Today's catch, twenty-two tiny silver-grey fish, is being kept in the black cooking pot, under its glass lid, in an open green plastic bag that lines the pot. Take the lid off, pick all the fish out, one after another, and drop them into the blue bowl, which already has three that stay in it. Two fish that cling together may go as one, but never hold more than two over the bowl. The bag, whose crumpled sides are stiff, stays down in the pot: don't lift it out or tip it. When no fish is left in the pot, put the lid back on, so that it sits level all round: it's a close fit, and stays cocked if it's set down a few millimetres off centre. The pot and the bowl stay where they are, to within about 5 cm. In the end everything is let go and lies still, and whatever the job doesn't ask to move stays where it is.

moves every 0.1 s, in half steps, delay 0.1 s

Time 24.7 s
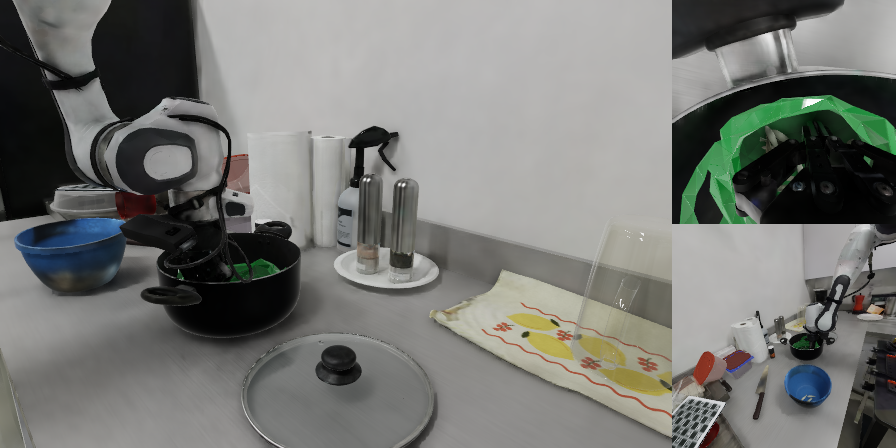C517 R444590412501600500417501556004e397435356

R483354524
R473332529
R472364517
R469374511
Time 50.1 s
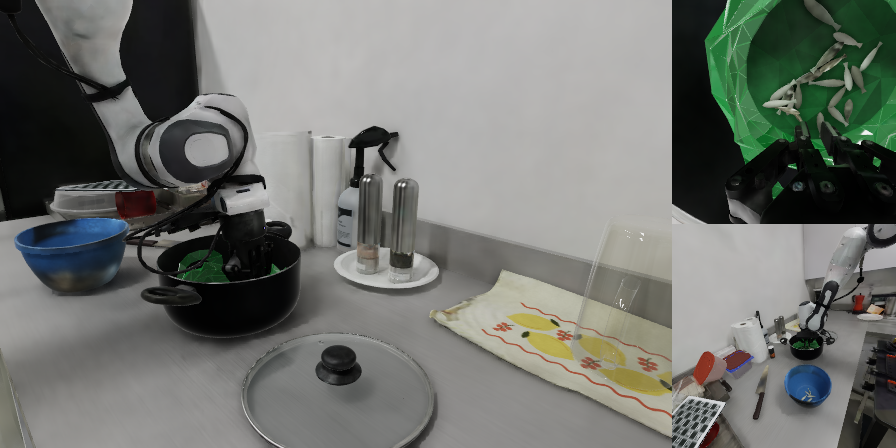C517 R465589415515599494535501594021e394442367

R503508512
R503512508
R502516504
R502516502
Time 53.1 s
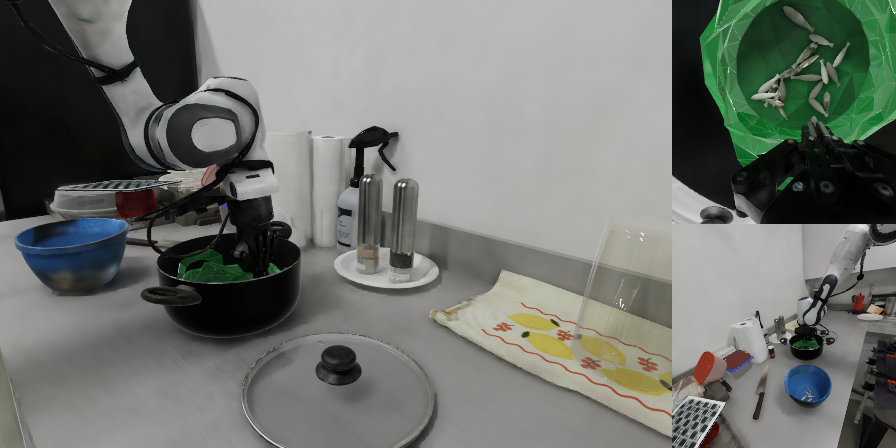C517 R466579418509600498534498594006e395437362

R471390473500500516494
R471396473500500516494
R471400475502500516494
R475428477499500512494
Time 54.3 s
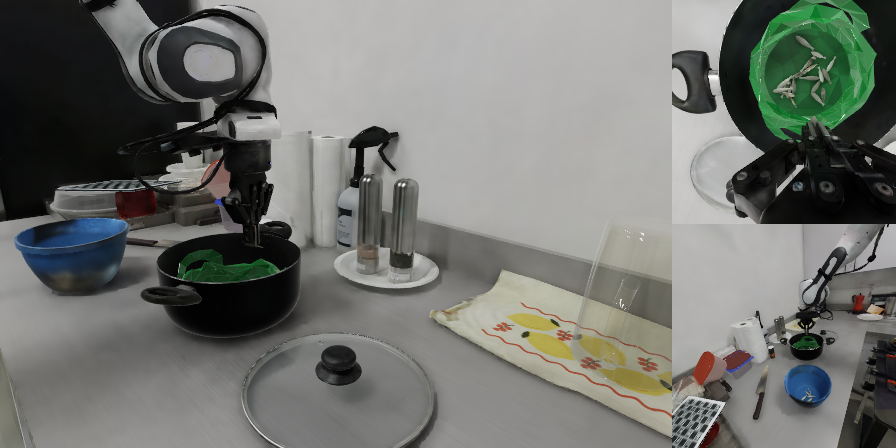C517 R463560414500600500534500594006e390426352

R498496498
hold
R500504502
R502504502
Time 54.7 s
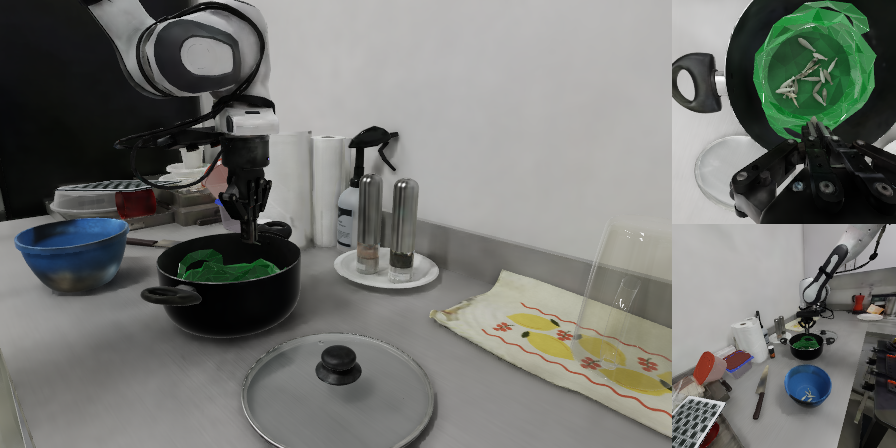C517 R462559414499600500534501594006e389425351

R502504502
R504504502
R504504502
R504504502
R504504502
R502504504
R479504510500502500494
R454504519500504500494
R428502526500506498494
R411500530500510498494
R403494529502512496494
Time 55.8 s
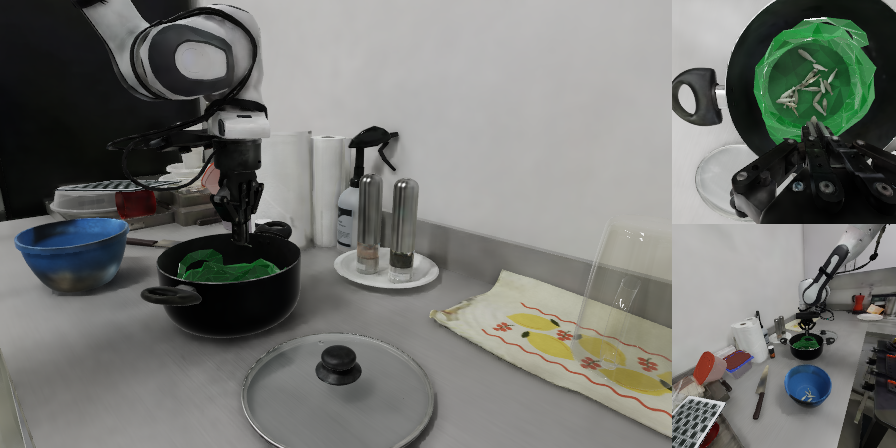C517 R455561417498600499535502594006e388424352

R402488527502512496494
R404486523502512496494
R406484520501512494494
R408486520501512494494
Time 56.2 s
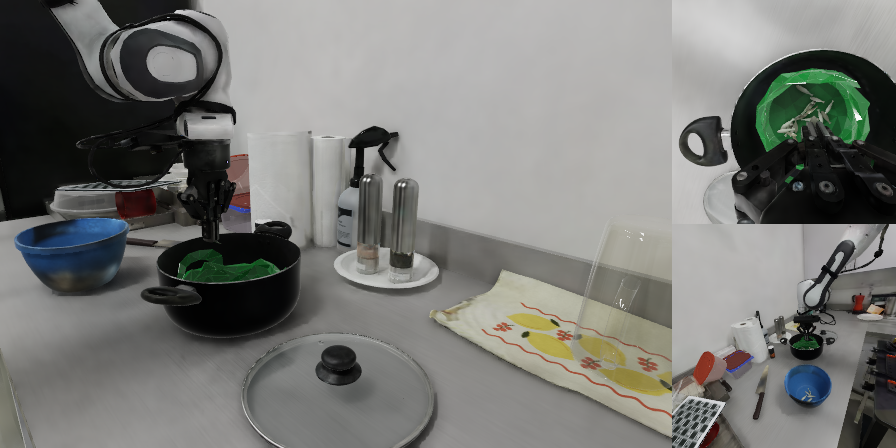C517 R440561422497600499539502592006e383422353

R408486520501512494494
R407488518501510494494
R409488518501510494494
R412488520501510494494
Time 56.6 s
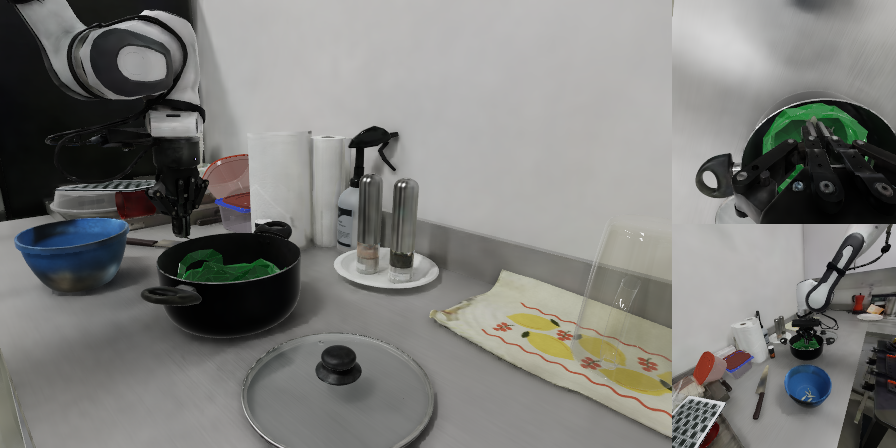C517 R428561426497600499542502590006e378420353

R412488520501512494494
R412488522501512492494
R414488521501510492494
R412488522501510492494
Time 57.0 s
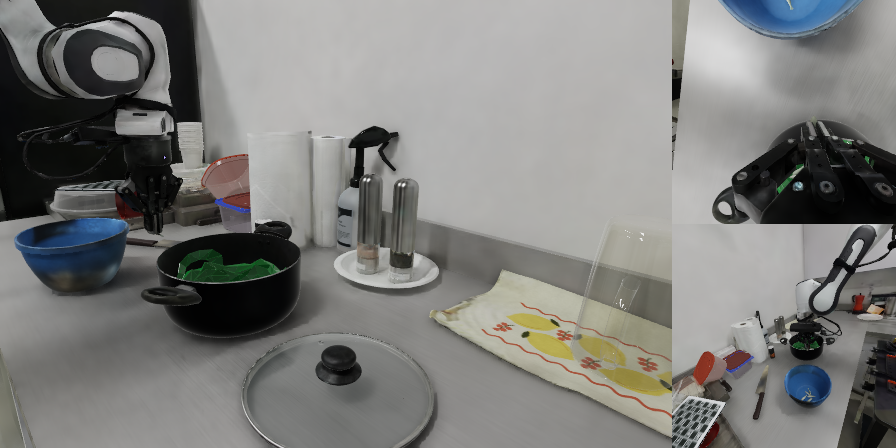C517 R414561429497600499547502588006e373418353

R412488522501510494494
R414488521501510494494
R416488521503510494494
R416490523503510494494
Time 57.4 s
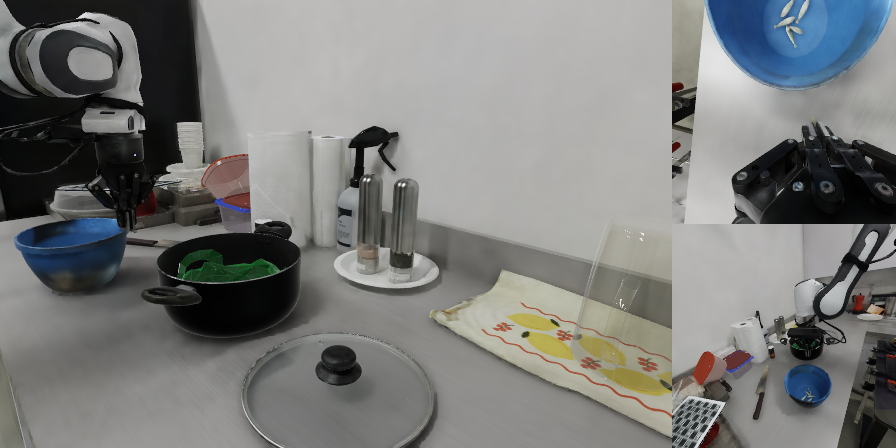C517 R399561434497600498550503586006e368417354

R416490523503512494494
R416498523503512494494
R416506523503510494494
R422524523503510494494
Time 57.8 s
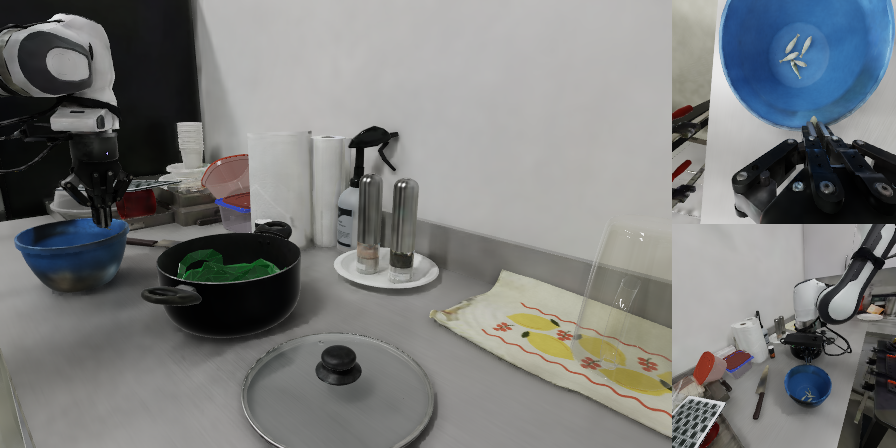C517 R385561438497600499554503584006e364417355

R428540522501510494494
R442562520501510494494
R452578521501510494494
R466588520503510494494
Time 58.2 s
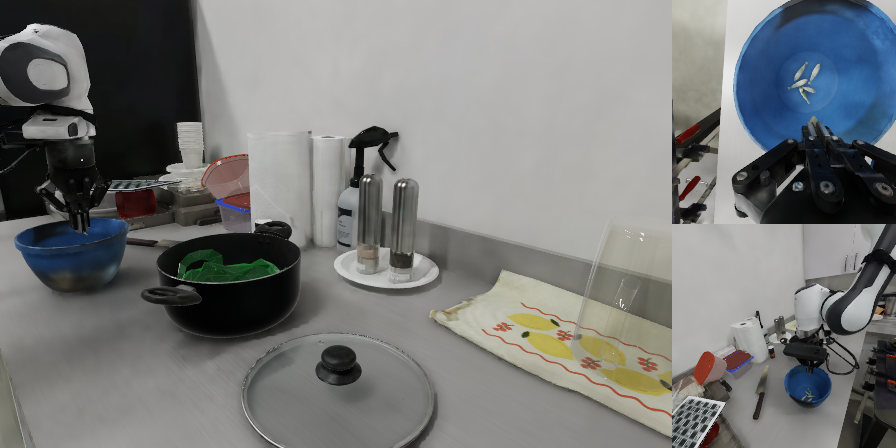C517 R374567439498600498557503582006e362420360

R474592521503510494494
R488564521503508494494
R498536522501506494494
R516486520504506496514
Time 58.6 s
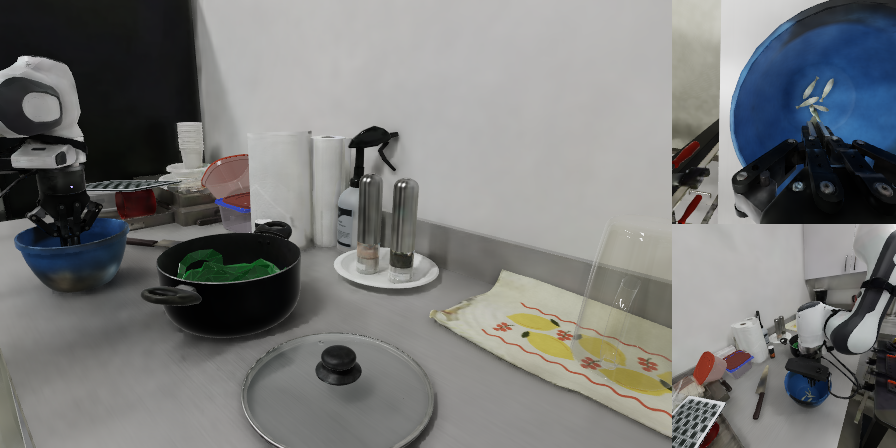C517 R369578439497600498560503580006e361424366

R528448517506508495514
R543422507506510495513
R552406496504512498500
R563406487502512500492
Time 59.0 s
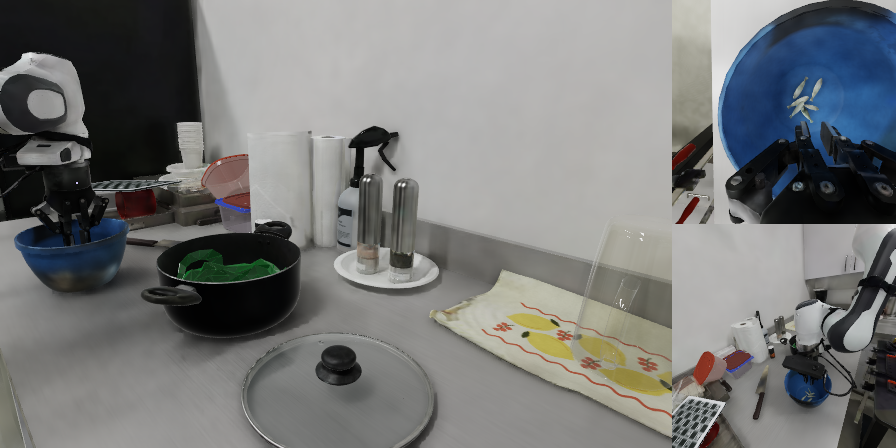C517 R373573442498600501562501579020e362423364

R572414478502512500492
R582434473500510500495
R587450470500510502500
R591468472500510502500
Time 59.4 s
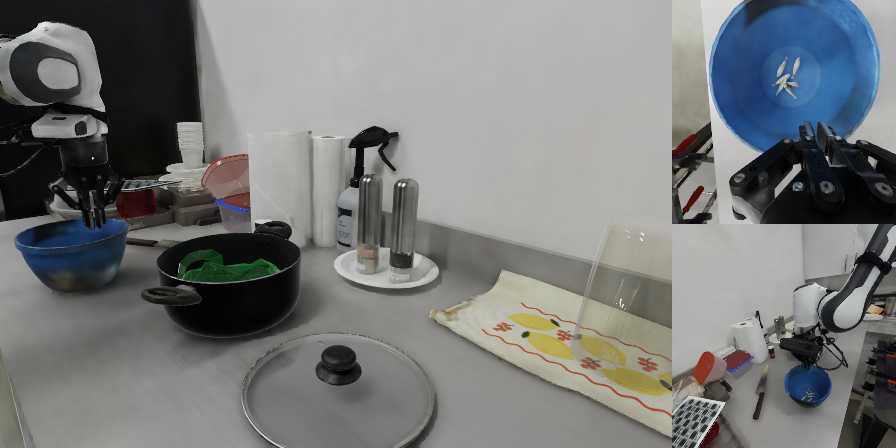C517 R385562441498600502567500574012e364418357

R594480476502508502500
R594488480502508502500
R595490484502508502500
R595492490502508502500
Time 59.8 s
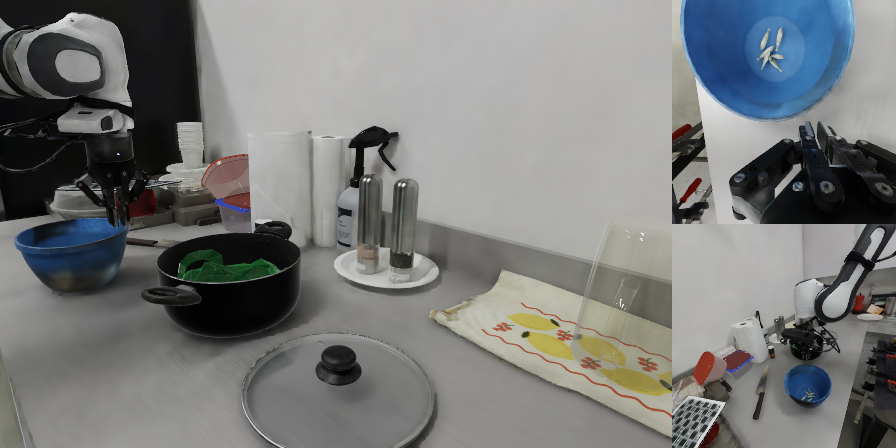C517 R399560437497600503571500570012e368418354

R598492493502508502500
R598496495500508502500
R600500497500508502500
R600502499500508502500
